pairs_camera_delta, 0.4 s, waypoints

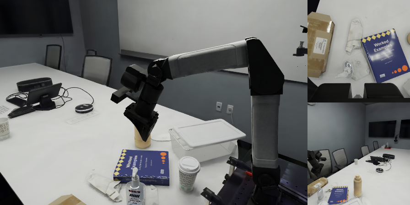R -28 121 648, -35 78 51, 39 -38 84, 0. Camera 643, 1 -93 -38

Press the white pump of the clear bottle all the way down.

position x=-15 y=+43 z=-8 rotation rx=-4.6 ry=+0.0 rz=-9.7
